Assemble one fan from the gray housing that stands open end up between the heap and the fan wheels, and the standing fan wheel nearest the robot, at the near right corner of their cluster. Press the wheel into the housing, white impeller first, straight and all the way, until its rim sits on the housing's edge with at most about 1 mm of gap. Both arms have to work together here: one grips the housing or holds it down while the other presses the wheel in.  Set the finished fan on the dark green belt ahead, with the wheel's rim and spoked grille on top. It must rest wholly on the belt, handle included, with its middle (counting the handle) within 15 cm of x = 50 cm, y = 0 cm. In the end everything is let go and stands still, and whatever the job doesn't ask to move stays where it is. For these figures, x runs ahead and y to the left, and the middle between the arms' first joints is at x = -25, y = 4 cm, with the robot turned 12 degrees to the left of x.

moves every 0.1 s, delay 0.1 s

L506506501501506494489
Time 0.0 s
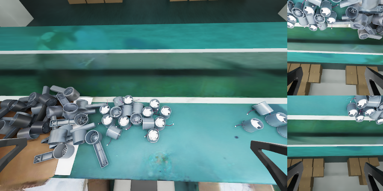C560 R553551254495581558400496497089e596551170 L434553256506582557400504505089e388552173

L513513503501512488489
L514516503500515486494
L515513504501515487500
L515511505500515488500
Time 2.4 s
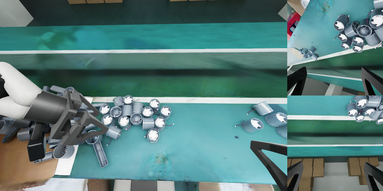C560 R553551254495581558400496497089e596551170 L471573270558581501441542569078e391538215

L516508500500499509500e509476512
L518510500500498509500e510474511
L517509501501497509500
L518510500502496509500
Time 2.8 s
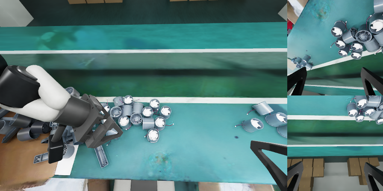C560 R553551254495581558400496497089e596551170 L478578269547588501436533569078e396531221

L518513499502495510500
L518514498503494509500
L518515499504494509500
L518518497503493509500
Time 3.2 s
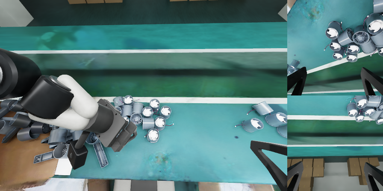C560 R553551254495581558400496497089e596551170 L485584269534594509427520565078e401525225

L519519495503493508500
L518521497504492507500
L518523496505492506500
L519525494505493505500e509523510
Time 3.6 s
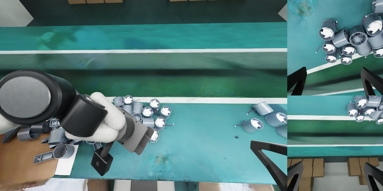C560 R553551254495581558400496497089e596551170 L493592269522596520418507557078e406526229

L518526495505493504500e509529510
L517532496505493503500
L517533496506493501500
L516531499507494499500
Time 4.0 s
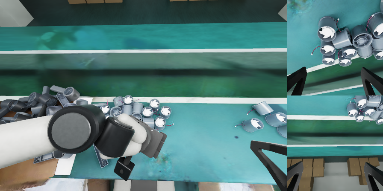C560 R553551254495581558400496497089e596551170 L500601269515594531412498548078e409536233

L513528499506495498500
L509524499504496498500
L506520499503497498500
L504518500502498497500
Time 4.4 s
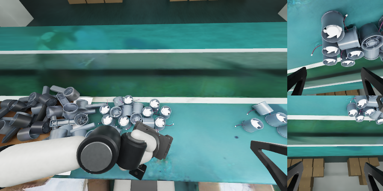C560 R553551254495581558400496497089e596551170 L506610270516590542409496542078e412546233

L503517500501499497500e500518494
L502515499500499498500e500516495
L502513497500499498500
L502509500
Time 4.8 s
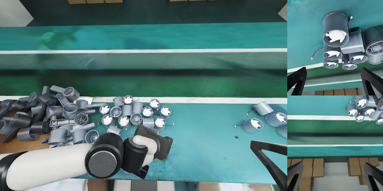C560 R553551254495581558400496497089e596551170 L507615270518588545409498541078e412551231

L502509500500499498500
L502510500500500498500
L501511500501500498500
L500509498
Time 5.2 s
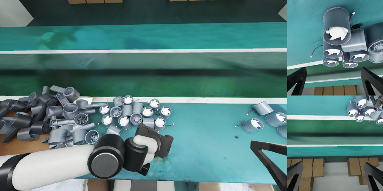C560 R553551254495581558400496497089e596551170 L508616273519586548408499540078e412553231

L500508495
L499506496
L499506496
L499506496
L499506496
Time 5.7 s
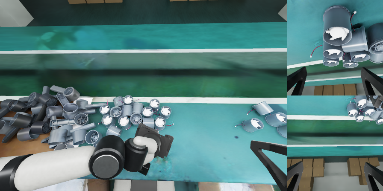C560 R553551254495581558400496497089e596551170 L509617272520585548408499540078e412554231

L499505497
L499502499
hold
hold
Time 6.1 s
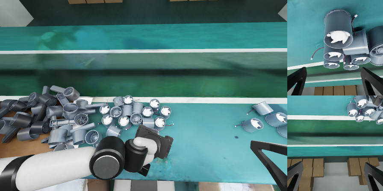C560 R553551254495581558400496497089e596551170 L509618272520586547408499540078e412555230

hold
R498505502500496505489 L498515502
R495510505499492511489 L496530504
R497510504499493510494 L495531502
R498507505500493512500 L499527500
R496509507499490515500 L501527503500500499500
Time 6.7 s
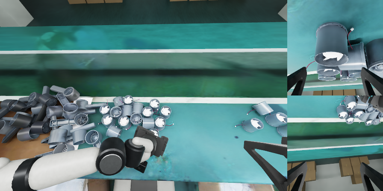C560 R551555255479580556402483487078e596553169 L506628273519586547408499540078e413559229

R497511508498489515500e500514509 L499524503e505518494
R495508508498489515500e501513513 L500517499e504515494
R494506508498489514500 L503506499499500500462
R493508507497489514500 L502499503500500500462
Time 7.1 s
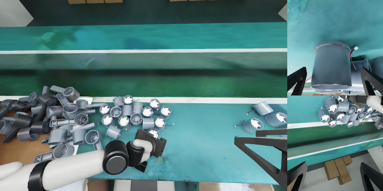C560 R549561259454575547411461474078e596557173 L506637273520586546408500539070e414564227

R494509508496490514500 L500497503500500500477
R495506510496491513500 L499498503500500501488
R495505510495491512500 L499483503501500501488
R495505510495492512500 L499468504501500501488
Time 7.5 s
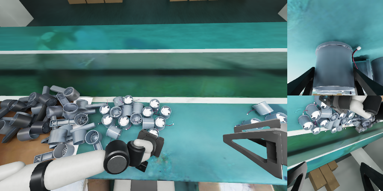C560 R545567261434568533425443466078e597560180 L507637273520587546408500539053e415564227

R498501507498496507500e502495508 L501472504
R497501507497496507500e503491507 L497485505498496494490
R493506508493495508500 L495493500493493489490
R492511509490495509500 L497490500492491485490
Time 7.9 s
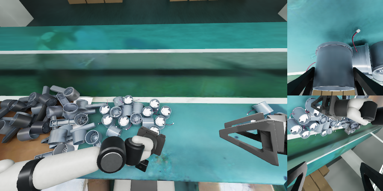C560 R543569264423560522436432464078e597559186 L507628274523586545407506537053e412561227

R494506511492496509500 L500488500492492484490e487505486
R493503512492496509500 L499489500492492485490e488506485
R493505510491497508500e501486519 L498492499492492485490
R492504511491498507500e502481517 L499491498491492484490
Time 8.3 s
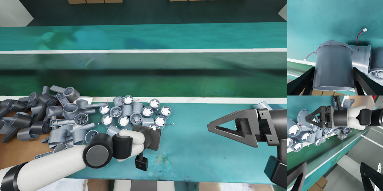C560 R539574267415552508449419471078e597558193 L506624275537585539407529525053e407562222

R493504513491500505500 L497489502492491485490
R492504513490501504500 L496488503492491485490
R491504513490502504500 L497489502492492484490
R489504513490503504500 L495490503492492485490
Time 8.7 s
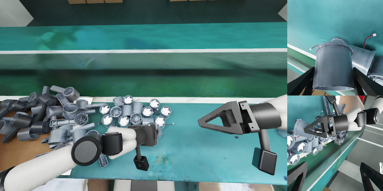C560 R535578270411545498456412484078e597551200 L506620275550580534414550510053e403562218

R489504513490504503500 L495489503492492485490
R488505513490505502500 L495488504493492484490
R488505513490506502500 L494488504493492484490
R487506512490507502500 L493489504492491485490
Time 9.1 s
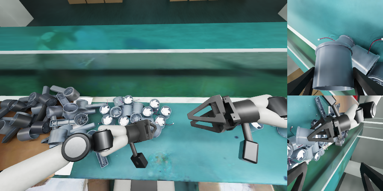C560 R529581273409540495460408501078e596547206 L504616277564571531427568494053e400561214

R487507512490508501500 L494489505492491485490
R486507511489509500500 L494488505492492485490
R486508511489510500500 L492489506492492485490
R486509510490511499500 L490489507493491485490e495504490
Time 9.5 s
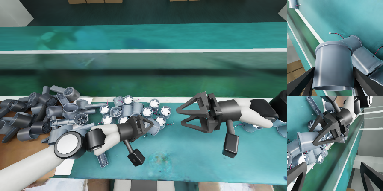C560 R523584277407537499464409520078e594544209 L502612278574559531445580478053e397561211

R487511508490512499500 L489492507492491485490e496505489
R484511505491512499500 L490493504491492485490
R482509503492512500500 L492490505492493485490
R481510502492513500500 L489490508493493485490
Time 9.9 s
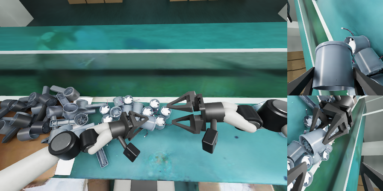C560 R517588281408537511469413538078e594542208 L498608281582547534466586463053e396562208

R482512502492514500500 L489490507493492485490
R482512501494515501500 L489491506493493486490
R484511499496513502500 L490492506494494488490
R487509498497510501500 L491493506495495490490
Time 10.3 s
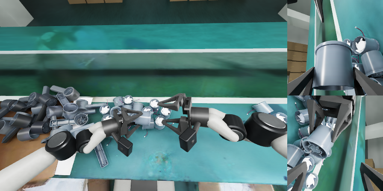C560 R510592283412539526479417551078e595541205 L494605284586534539488587452053e395562206

R490507499499509501500 L494494503496497492490
R492506499500508501500 L495494503497497493490
R493506498499506501500 L495494503498497495490e500505495
R494504498499505501500 L496495502498498496490e500505495
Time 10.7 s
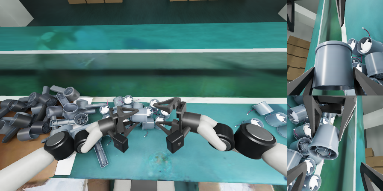C560 R506595284415538536486417555078e595543204 L491603286586527542499585447053e394563205

R494503498500504501500 L498496500497499495490
R494504498500504501500 L500496499497500495490
R494504498500505501500 L498495502499499496490
R494502498500503501500 L498496502499499497490
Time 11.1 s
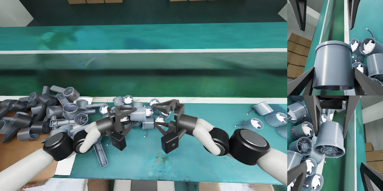C560 R505597284417538542491418556078e595544203 L490602287587524543505583444053e394564204

R495500497 L499497501
R497500499 L500496500
R497500499 L499497500
R497499498 L500496501
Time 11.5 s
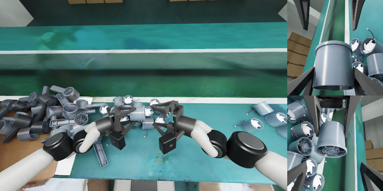C560 R504597284418538543492418556078e595544203 L490602287587524544506582443053e394564204

R498499499 L500496501
R498499499 L500497500
R498500499 L500498500
R498500499
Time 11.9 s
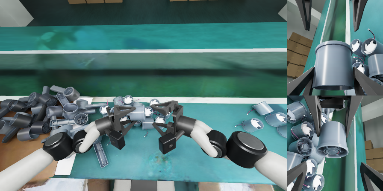C560 R504597284418538543492418556078e595544203 L490601287587523544507582443053e394564204

hold
hold
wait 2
R493504504
R487507508
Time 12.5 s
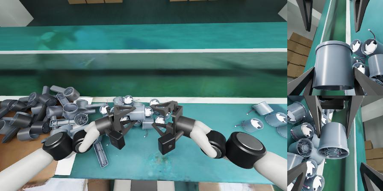C560 R503597284418537543492417556078e595545203 L490601287587523544507582443053e394564204

R484511510
R488516512
R492515510
R495511508
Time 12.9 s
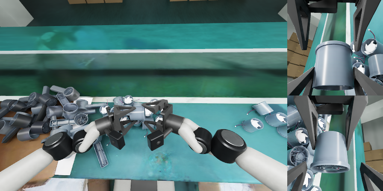C560 R495599286417535543493417555078e592552206 L489601287587523544507582443053e394564204

R500509506499501499467
R503508504499501499467
R506506504499501498481
R506505504499501498486 L502501498
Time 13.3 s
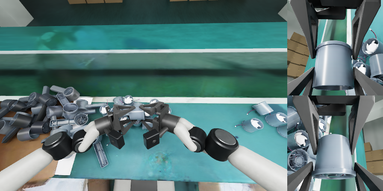C560 R493601287416535543494417556060e591555207 L489601288587522544508582444053e394564204

R506505504499501498486 L502501499
R506506504499501498486
R506505504 L500501500500500501520
R506505503 L500501499500500501520
R504503502 L501500500500500500514
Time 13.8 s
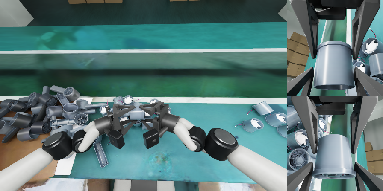C560 R494602287417536543493418556060e590555208 L489601288587522544508582444064e394564204

R499498500
R499497500
R499498499
R499498499
R499498499 L487499496
L474497492
L474497491499501505500
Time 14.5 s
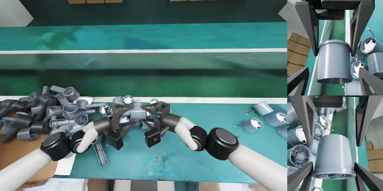C560 R495602288418537543493418557060e591555208 L487601286587523543506582443071e393562203

L481496494499502510500
R503499496504495495490 L487495494499503513500
R506498492507490490490 L486497495499503514500
R507498490508487488490 L486499494498503513500
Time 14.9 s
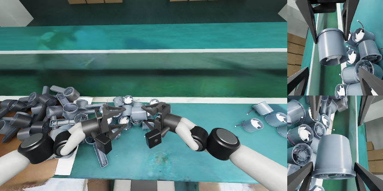C560 R496603287418540541487417555060e591554207 L479600283584536540493582443071e388551202

R507496491509487488490 L486501493498503513500
R507497490509487487490 L486502492498503514500
R507498490509487487490 L486501491498502514500
R505496490509487488490e503492499 L487502491498502513487
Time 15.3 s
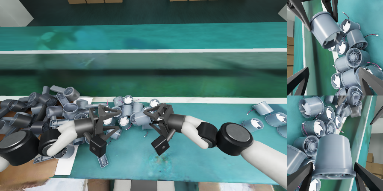C560 R499604283420551532464416541060e593549207 L474601281578552536475577441071e386540201

R504497489509487488490 L487503490498503513487
R504499488508486488490 L486504490499503514493
R505500487508486488490 L486505490499503514500
R505499489509487488490 L486505490498503514500
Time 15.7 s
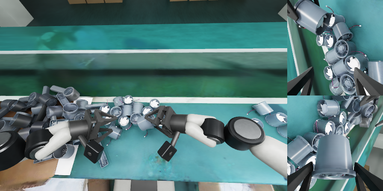C560 R502603279424561524444421523060e594545207 L469602277568566531459570441057e386532200

R505500488509487487490 L486506489498503514500
R503500488508486488490 L487506489499503514500
R504500488508486488490 L487507488499503514500
R503501488508487488490 L487508488499503514500
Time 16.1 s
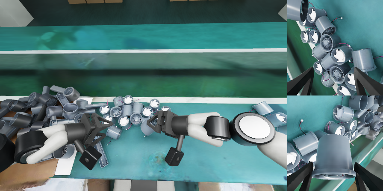C560 R505604276432571520428431503060e594542208 L464605272555579527444559442057e386526199

R502501488509487488490 L487508488499503513500
R504502488509487487490 L487509487498503513500
R504503487508486487490 L487510486498503514500
R503503487508486487490 L488510486499503514500
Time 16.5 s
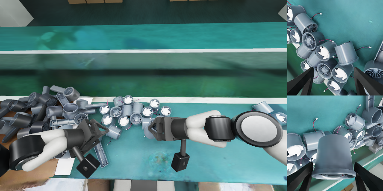C560 R507605273443580518418446482060e594539208 L458608267540589523431546443057e386522197

R502503487508487488490 L488510486498503513500
R501503486508487488490 L488511486498503513500
R502504487508486488490 L489510488500503513500
R502504488508486488490 L491509488500504513500
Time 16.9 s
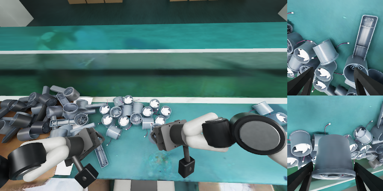C560 R510606268455588519414464463060e594538209 L452614260522596519421529445057e386521196

R500505488508486488490 L491509490500504513500
R498504488507487489490 L492509491500503512500
R498503490506489491490 L494509490499502509500
R498502492506491492490 L496507492500502507500
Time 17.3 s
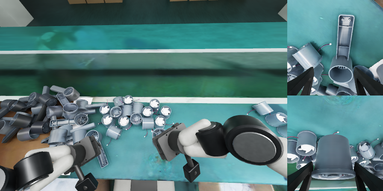C560 R512609265467592521418483446060e593538210 L448619255505598517415513449057e387521196

R498502492505492494490 L496505494500502506500
R497501493503493495490 L498505495500502505500
R497501494502495496490e497494504 L499503498501501504500
R497501495502496497490e497492503 L500503496500501503500e505496503
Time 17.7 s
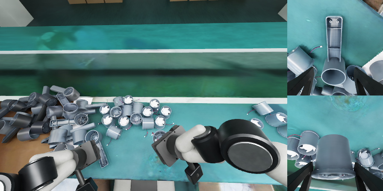C560 R513610262474594523422494438060e593538210 L446621252497599516413505450057e387522196

R499499499503496498490 L499502497500501503500e505494504
R498499501503497498490 L496499507503501503500
R497501497502496498490 L498499509504501503500
R496501496502497498490 L498503500
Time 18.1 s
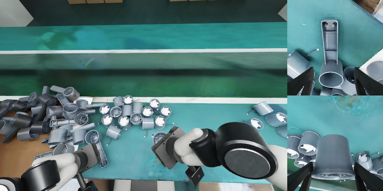C560 R513610262477594525424499435060e592536211 L445622251493598516413502452057e389522197

R497500496e498493502 L500503497
R496499496e498492502
R496497502
R497499503
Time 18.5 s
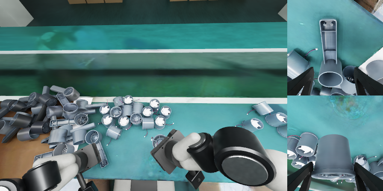C560 R513610260478594525426501433060e592535211 L445623251492598516412501452057e389522197

R498501501
hold
hold
hold
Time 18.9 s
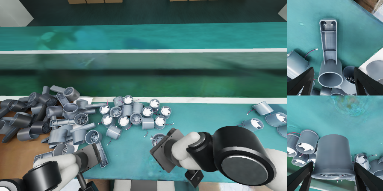C560 R512610261478594526426501433060e592535212 L445623251492598517412501452057e389523198

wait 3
L503512501499500500495
L506524501499499500495
L506533500
L506535500499499499500
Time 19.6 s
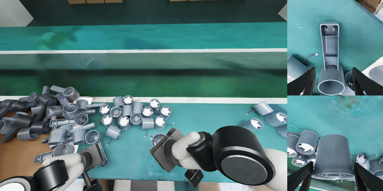C560 R512610261478594526426501433060e591535212 L446629251491598516413500451052e389527200

Re498490502 L504524499
Re497488502 L504521500
R501496504 L503524504501499499500e505516510
R500497504 L501522502500499499495e505513509
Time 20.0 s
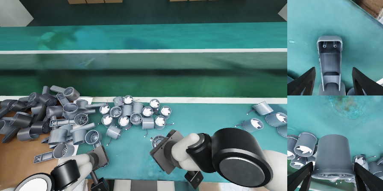C560 R512611260478594525426501433060e591533212 L447640250491599514414499450052e390536203

L503511501500500498495
L504500506502500498470
Re498492501 L502499505501500499472
Re498493501 L500499505501500499486
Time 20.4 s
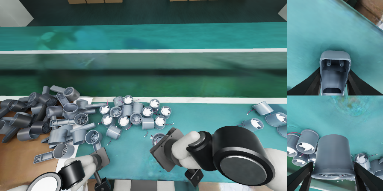C560 R512610261478594526426501433060e591532212 L447645249491599513414499449034e391539205

L500499504501500499487
L500499504501500499487
L500499504501500499487
L500484504
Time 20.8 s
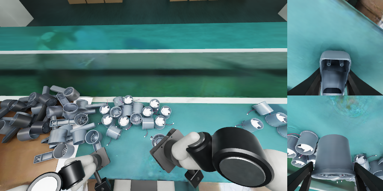C560 R512610261478594526426501433060e591531212 L447645249491599513414499449033e391538205

L500469502
L500461501
L498470498
Re498491501 L499477496
